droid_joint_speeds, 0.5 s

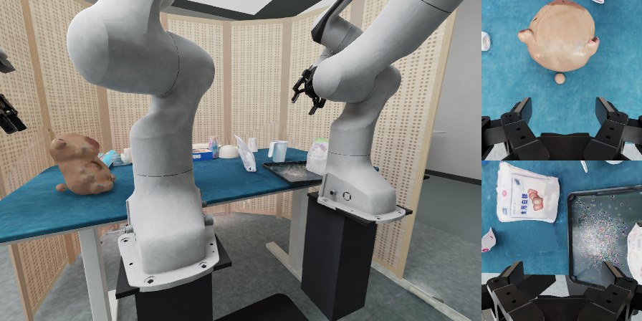R joints -1 -44 -30 -160 9 113 -61, 292 -311 269, 9 49 -87, -15 -85 -50, 85. L joints 35 7 19 -121 -20 108 101, 336 596 203, 6 -42 -90, -99 -14 0, 70. Camera -437 277 251, 89 -39 -22, -40 -92 1

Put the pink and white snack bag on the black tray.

[0.20, 0.02, 0.25, -0.16, 0.25, 0.34, 0.31, 0.00, 0.00, 0.00, 0.00, 0.00, 0.00, 0.00, 0.00, 0.18]
